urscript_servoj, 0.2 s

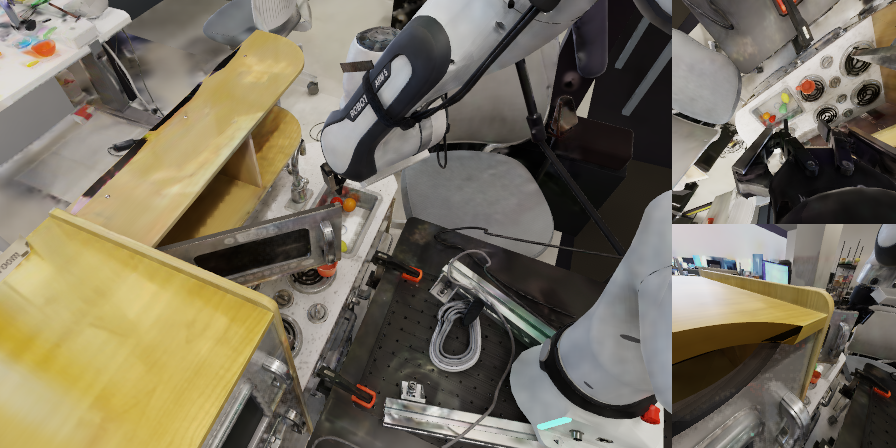R joints 5 12 -25 -144 12 164 0, 468 -194 303, 13 -6 -99, 51 86 1, 55. Camera 240 315 922, 27 -53 -80, -89 -45 -1
servoj([0.0789, 0.2107, -0.4369, -2.5076, 0.2060, 2.8566, -0.0022])
rq_move(95)

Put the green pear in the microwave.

servoj([-0.0141, 0.3511, -0.3598, -2.4020, 0.3040, 2.9033, -0.0997])
rq_move(78)
